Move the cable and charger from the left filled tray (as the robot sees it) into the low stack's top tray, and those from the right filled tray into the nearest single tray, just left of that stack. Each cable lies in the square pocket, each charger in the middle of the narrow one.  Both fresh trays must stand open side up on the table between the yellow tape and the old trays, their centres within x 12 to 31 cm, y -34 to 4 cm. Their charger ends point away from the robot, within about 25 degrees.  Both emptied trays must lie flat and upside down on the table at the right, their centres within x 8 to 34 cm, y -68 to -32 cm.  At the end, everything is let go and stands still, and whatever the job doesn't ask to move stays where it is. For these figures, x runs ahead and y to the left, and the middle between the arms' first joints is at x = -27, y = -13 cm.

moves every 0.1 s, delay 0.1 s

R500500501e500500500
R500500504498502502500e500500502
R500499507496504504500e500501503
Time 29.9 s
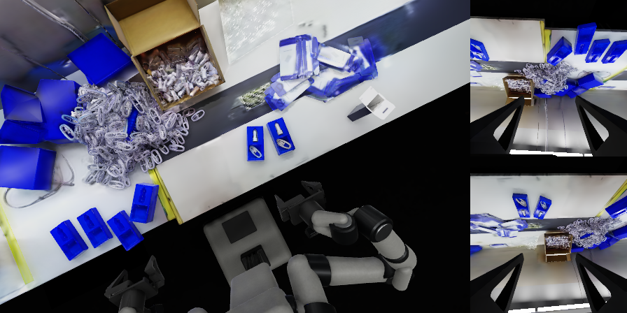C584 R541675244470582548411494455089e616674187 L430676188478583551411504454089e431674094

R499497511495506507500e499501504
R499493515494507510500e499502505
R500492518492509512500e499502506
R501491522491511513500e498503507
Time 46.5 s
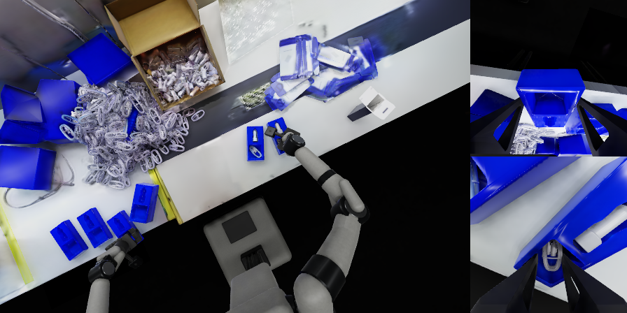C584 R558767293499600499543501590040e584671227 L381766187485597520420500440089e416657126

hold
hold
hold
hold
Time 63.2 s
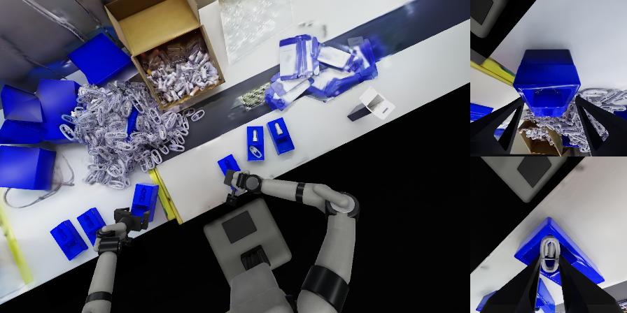C584 R502764251500600500403500526029e576665230 L397755216505593536401500515088e419650147

R500507500 L501504504
R499507499 L500505503
R499505499 L500503502
R499502499 L501502501
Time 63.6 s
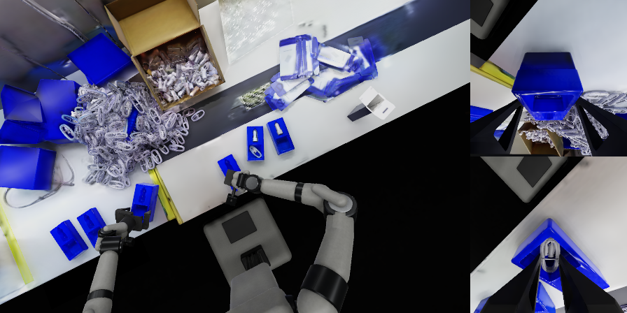C584 R502767251501600500403501526029e575666230 L396756217505593537401499515088e420651148

L501502501
hold
hold
hold
hold
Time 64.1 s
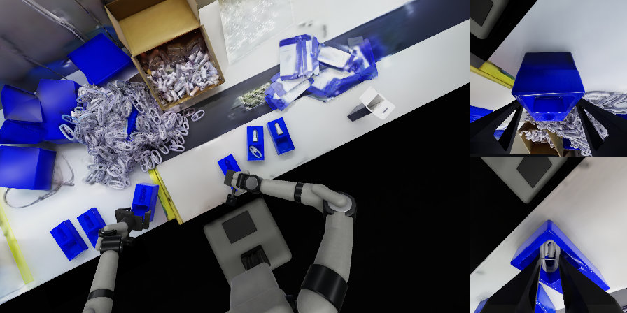C584 R502767251501600499403501526029e575666230 L397756217505593537401500515088e420651148

hold
hold
R500499500500499500514 L499500500500500500495
R500499500500499500511 L500500500500500500495
R500500501500500500507 L500500500500500500492
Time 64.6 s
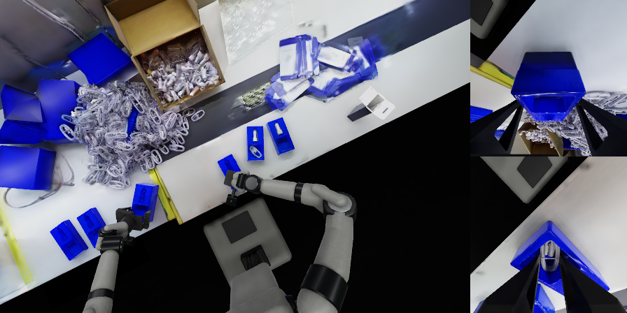C584 R502767250500600499403501525039e575667230 L397756217505593537401500515084e420651148

L500500500500500500492
L500500500500500500492
L500500500500500500492
L500500500500500500495
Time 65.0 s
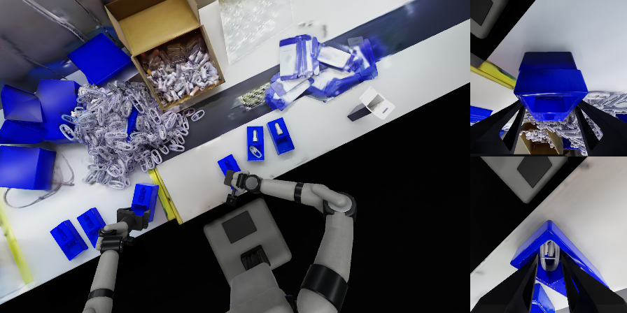C584 R502767251500600499403501525039e575667230 L397756217505593537401500515079e420651148

L500500500500500500495
L500500500500500500506
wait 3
R500490500 L500490500
R500480500 L500480500
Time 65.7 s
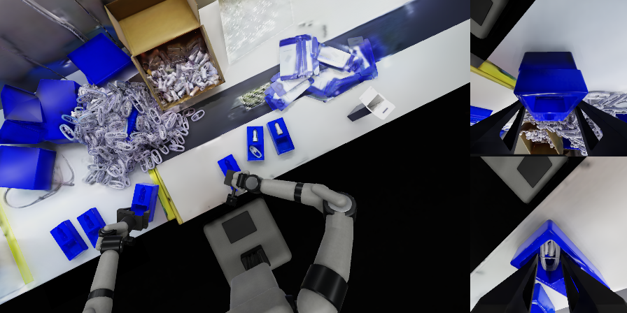C584 R502766250500600499403500525039e576665230 L398755218506593537401500515079e420649147

R502472502501499500500 L507472501500499500500
R507470508502498500500 L507465501500497500500
R515477514502496499500 L518475502499494500500
R520484518502495499500 L527484505500492500500
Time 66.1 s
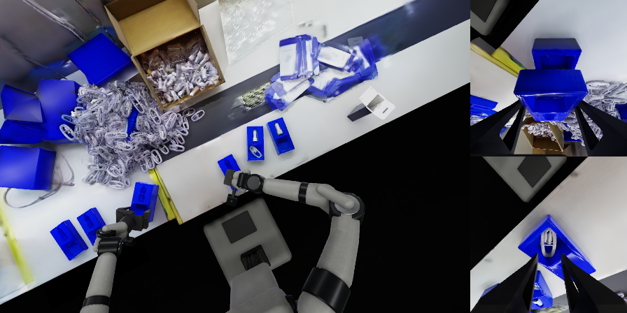C584 R504756253499600500402499520039e579659229 L403744221503592538401499510079e420643145

R522486522503494498500 L534490506499492500500
R516492517502497498500 L521494501499495500500
R516495519503497499500 L518495502499495500500
R518498520503494500500 L524498503499493500500
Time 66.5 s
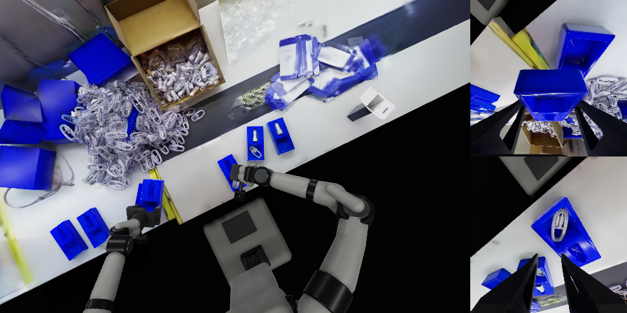C584 R509754258500600502401500515039e581656228 L412742223500592539400499503079e420641144

R524498525504494499500 L536500506499493500500
R518497519503497499500 L525500504499496500500
R516497517503496500500 L525500504499495499500
R517498520503494500500 L528500505499493500500
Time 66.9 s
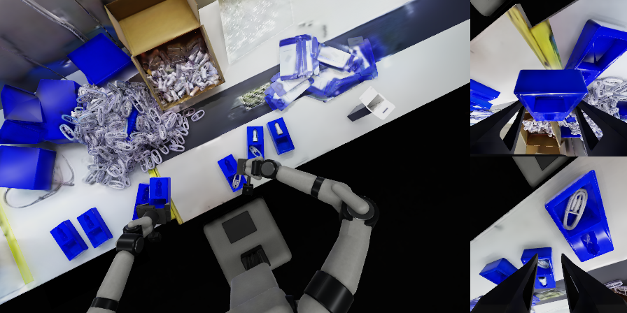C584 R515754265499600506400499506039e582654228 L422743225497592538400499493079e421640144

R525499526504494499500 L538499507500493499500
R518498518503496499500 L527499506500496499500
R515498516502496500500 L525500505500496499500
R517498520502494500500 L528501505499493500500
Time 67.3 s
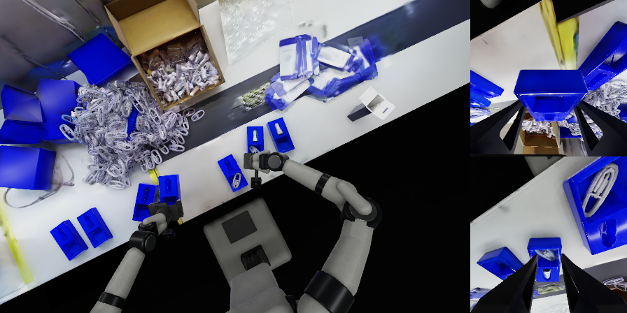C584 R522754273499600509400499499039e583654228 L433742228493592538401499485079e421641146

R523499526504494499500 L539500507499493499500
R515501514502496500500 L530500505500497499500
R513499513502496500500 L526500505500496499500
R517499519502494500500 L531502505499493500500
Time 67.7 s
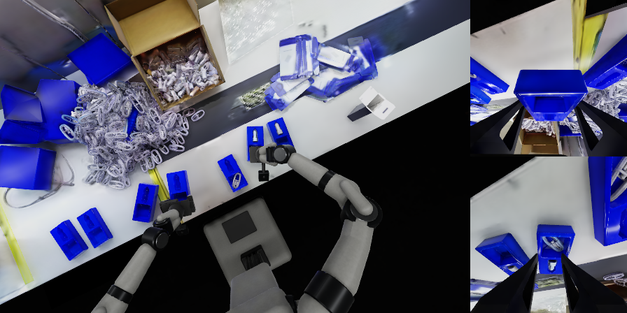C584 R528753281498599513400499491039e583653228 L444741232490592538403499477079e421643150

R523500524503494500500 L539503506499492499500e501515513
R516501514502496500500 L533501504499497498500e500513509
R512502510501495500500 L527504504499496498500
R515501515502493500500 L529506506499493500500
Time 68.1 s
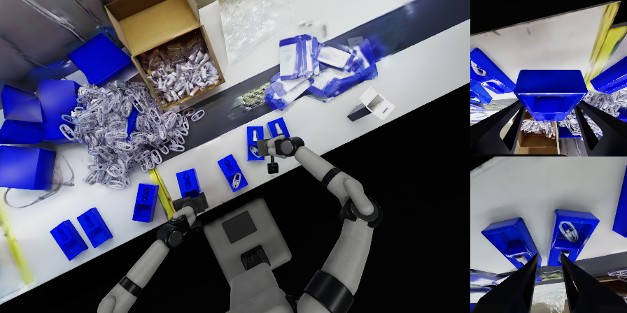C584 R535752289497599517401499484039e583654228 L455742234487592536405498469079e422648154

R522499523503494500500 L539506509500492499500
R514500513501496500500 L533504504500497498500
R511501512501495501500 L523513503500498498500
R513501515502493501500 L519524503499496500500
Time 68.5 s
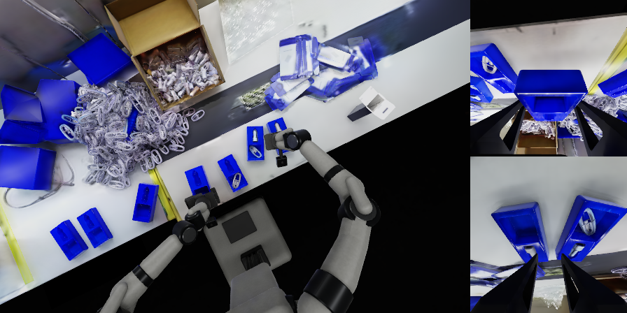C584 R542751296494598520403499476039e582655229 L467744237485592536408500462079e424654160

R521500521503493500500 L524531503499495500500
R514500512501496500500 L520519501
R511501511501496500500 L511519499
R508501512501494501500 L504521500499499500500
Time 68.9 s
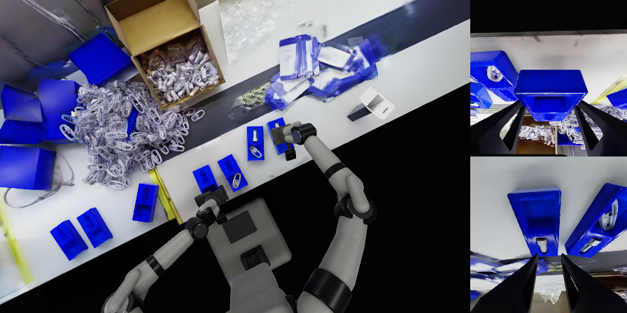C584 R548750303493597523405500469039e580657230 L474753238484593534409500458079e427662165

R513501515501495501500 L502521501
R512502511501496500500 L508518499
R504503504 L505510500
R498506499 L502509499
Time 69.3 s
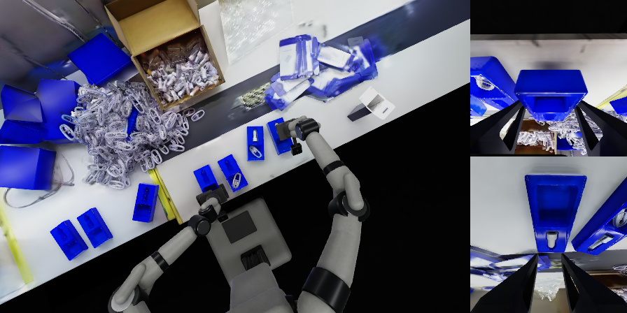C584 R553751308491597524407501464039e577659231 L474760239483593533410499456079e428666166

R498508499 L502510499
R499509500 L502511499
R500508501 L503509499
R498506501 L503507500
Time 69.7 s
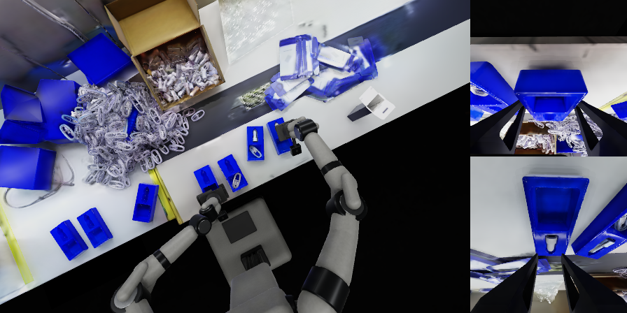C584 R553753308491597524407501464039e576660232 L474763239482593533410498456079e429668167

R499506501 L503507499
R499506501 L503508499
R499506500 L503508499
R499504500 L503505499
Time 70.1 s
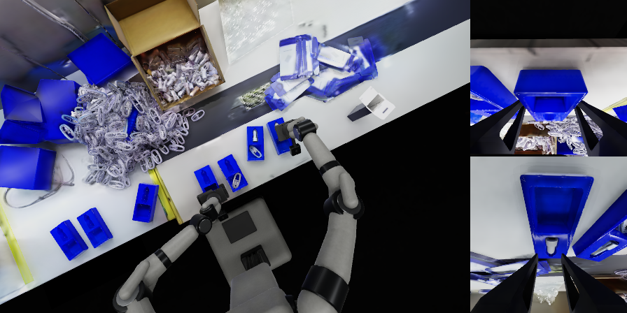C584 R553755308491597524407501464039e575662232 L474765239482593533410498456079e430669167

R499502500 L503502499
L502501500
L502501500
L502501500
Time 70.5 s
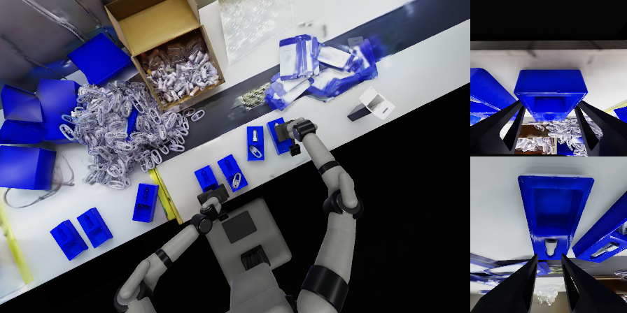C584 R553755308491597524407500464039e575662232 L474766239483593533410499456079e430670167

hold
hold
hold
hold
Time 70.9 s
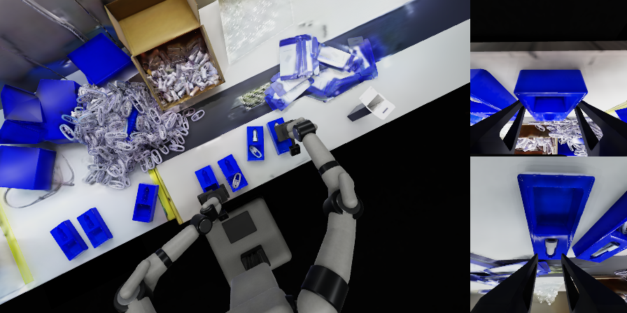C584 R553756308491597524407500464039e575662232 L474766239483593533410499457079e430670167

hold
R499502500
R498504500500501500500
R497505499
R497506499499501501500
R499506500
R499506499500501500500
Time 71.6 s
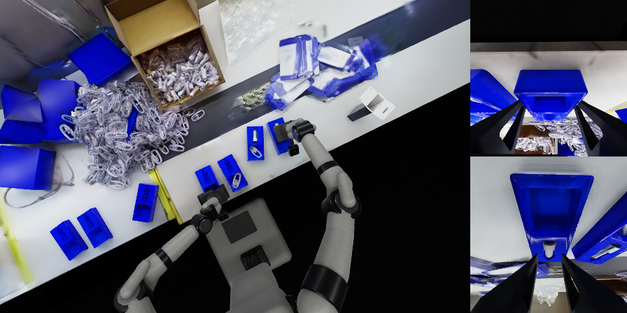C584 R552758308491597524406500465039e574663232 L474766239483593533410499457079e430670167

R498506499
R499506500
R498506500
R499506500
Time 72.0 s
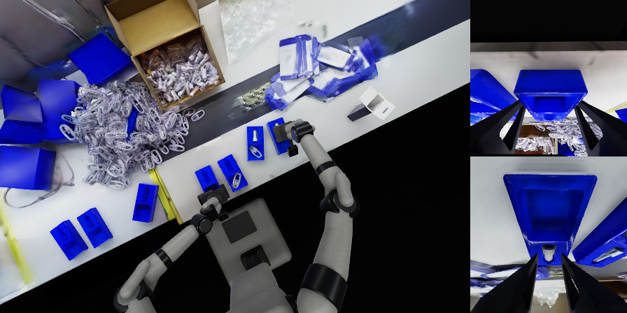C584 R552760308491597524406500465039e574665232 L474766239483593533410499457079e430670167

R500506501
R499505500
R498503499
R498502499
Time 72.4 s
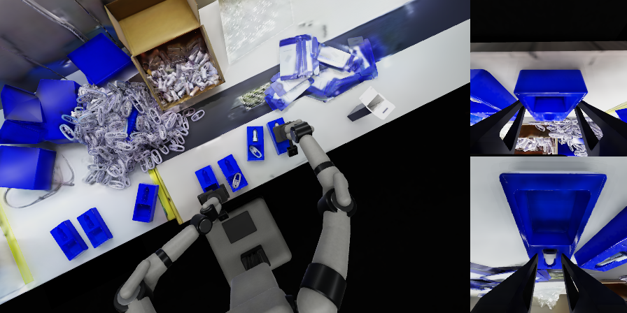C584 R552761308491597524406500465039e573666232 L474766239483593533410499457079e430670167

R498502499
R498501499
R498502499
R499502499
R499502499
R499501499
R499501499
R500500500
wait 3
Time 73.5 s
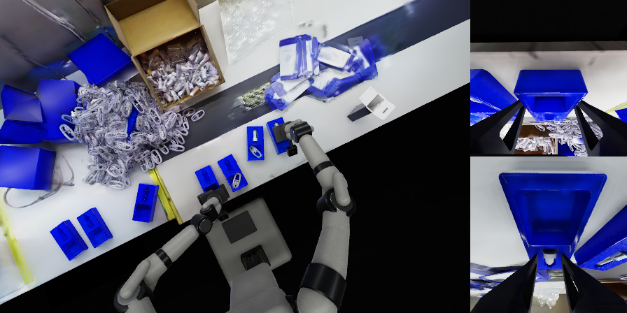C584 R552761309491596525406500465039e572666232 L474766239483593533410499457079e430670167

hold
R501500500500500500495
R501500500500500500495
R500500500500500500492
R500500500500500500492
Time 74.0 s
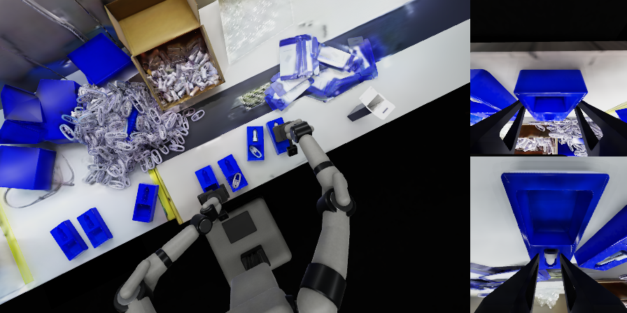C584 R552761309491596525406500465033e572666232 L474766239483593533410499457079e430670167

R500500500500500500492
R500500500500500500492
R500500500500500500492
R501500500500500500492
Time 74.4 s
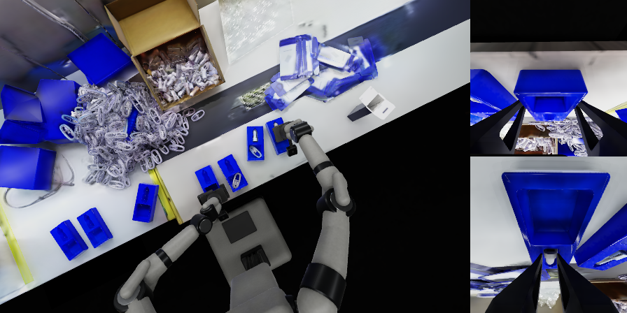C584 R551761309490596525406499465021e572666233 L474766239483593533410499457079e430670167

R502500500500500500492
R502500500500500499495
R501500500500500499495
R501499500500501500506
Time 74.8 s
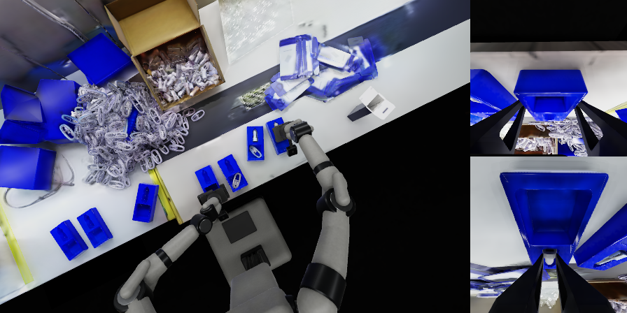C584 R551761309490596525406499465021e572666233 L474766239483593533410499457079e430670167

hold
hold
hold
hold
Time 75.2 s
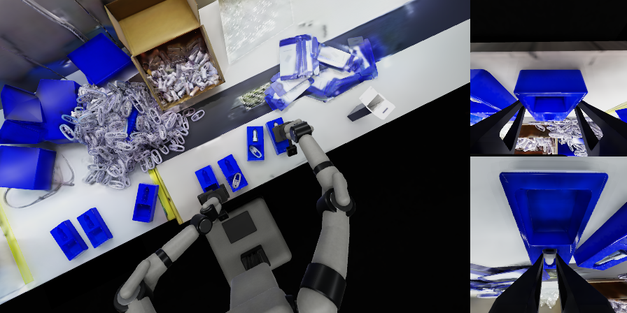C584 R551761309490596524406499465021e573666232 L474766239483593533410499457079e430670167

R500490501 L500500500500499500514
R500480501 L500500500500499500512
R499471499 L500488500500500500508
R497463503 L500477499
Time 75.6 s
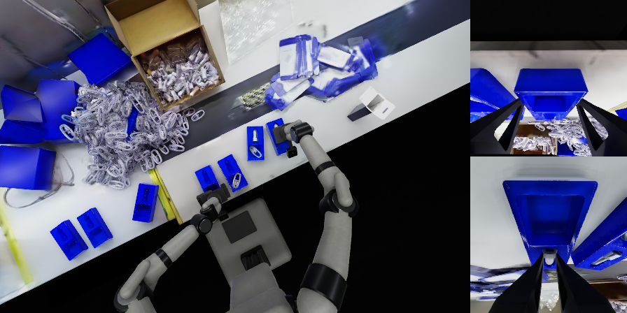C584 R550756306490597522406498466021e576662231 L476764239485593534410501457089e429668166

R487468496502498500500 L497470496
R479477487502498499500 L486472493499501502500
R472482481501497500500 L484473491499502502500
R483487491 L488482495
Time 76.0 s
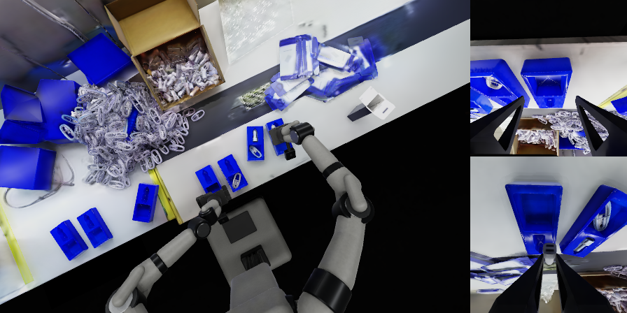C584 R543750300490597521407499463021e580656230 L474754237485593535409501460089e427662164

R485489494 L487481492500502501500
R481494488503500499500 L484477487499504500500
R469495479501497500500 L479470486499505500500
R477495488 L482479491500503501500
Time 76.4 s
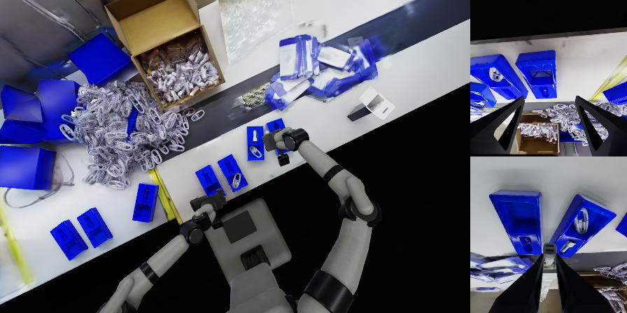C584 R535748293491597522408500461021e582653229 L469746233487593535406500465089e424654159

R479494491 L481484488500503500500
R475495486502499501500 L478486482499505500500
R466495478501497501500 L471485478499506500500
R478495488 L477487488501503501500
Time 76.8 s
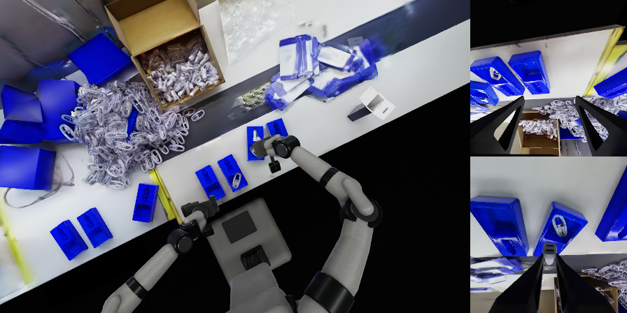C584 R526748286490597522409500459021e582652229 L462740227490593536404501471089e422646151

R479494490502498501500 L477490486500503501500
R472495485502498501500 L476492482500505500500
R465496478501497501500 L469490478500506500500
R476496487 L476493485500503501500
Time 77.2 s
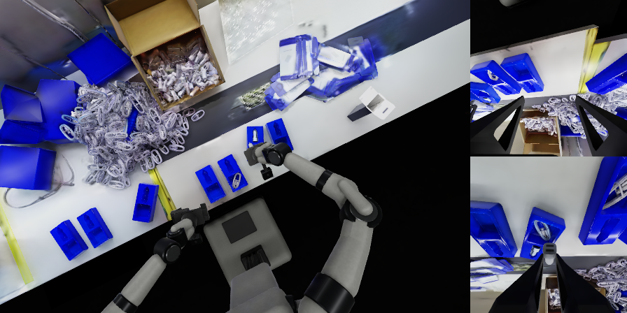C584 R518748280490597522410500457021e581652229 L453737221492593537403501477089e421639142

R476495488 L478493486500503501500
R473496485501498501500 L477492483500505500500
R466496478500497501500 L468490477499505501500
R474496485 L476493485500503501500
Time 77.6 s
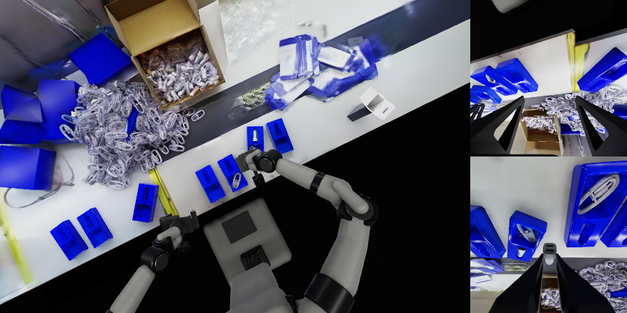C584 R509748273489597522410500455021e579653229 L444734215495593537401501484089e421635134

R475497486501498501500 L477493486500503501500
R473499484 L473492481500505500500
R468500479501497501500 L469491478500504501500
R473499483500497502500 L474493485500502501500
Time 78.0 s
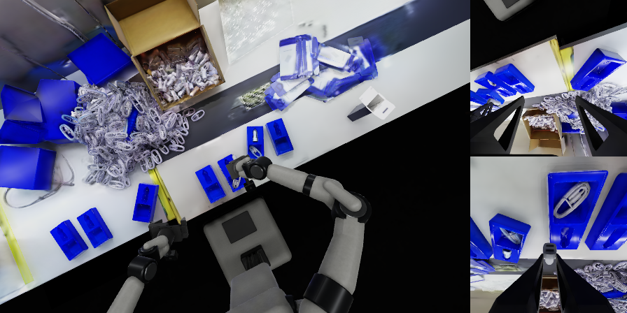C584 R499748266489597522412500453021e576655230 L435732209497592538400500491089e423631128

R487503493 L482495488499502500500
R495507499 L483495488499503500500
R498509500 L482495488
R498508500 L485496489500501501500
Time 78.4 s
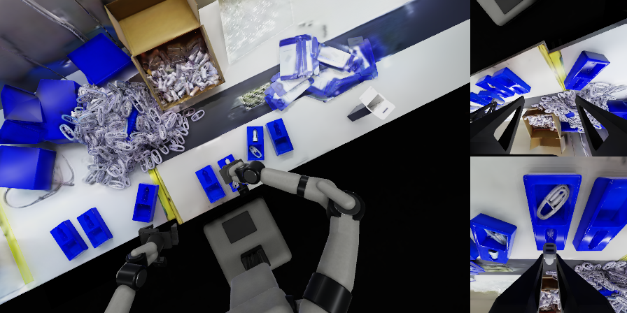C584 R496750264488597522412499452021e574657231 L429730205499593538400501495089e424629123

R498506500 L489496491
R498504501 L490497493500501500500
R498504501 L491497495
R498503502 L492497495
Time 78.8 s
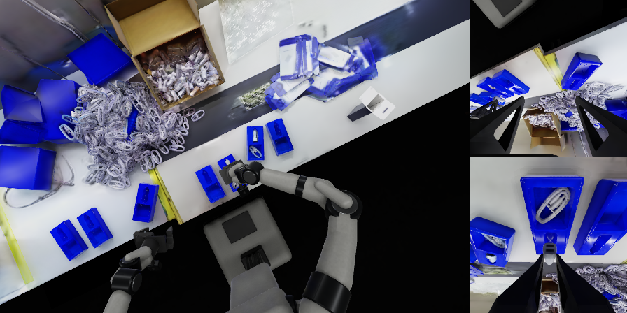C584 R496752264488597522412500452021e573658231 L426729203500592538400501497089e425628121

R498503501 L493497495499501501500
R498503501 L492498494
R498503501 L492498494
R497502501 L495498495
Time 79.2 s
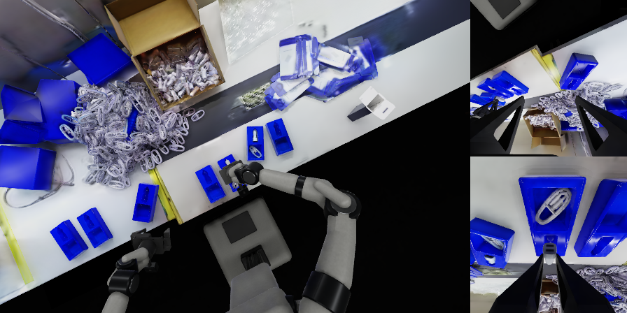C584 R496753264488597522412500453021e573659231 L424729202500592538400500498089e425628120

R497500501 L497499496
R498500502 L498499497
R499500502 L498499498
R499499502 L498499498
